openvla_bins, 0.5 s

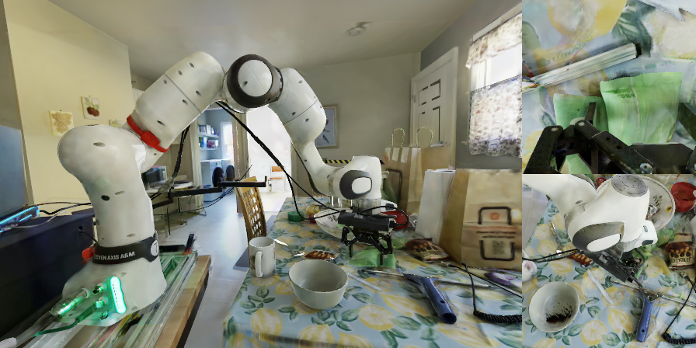R 348 287 691, 6 99 10, -78 -2 62, 88. Camera 377, -5 -99 -9

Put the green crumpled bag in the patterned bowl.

128 132 131 128 131 128 255
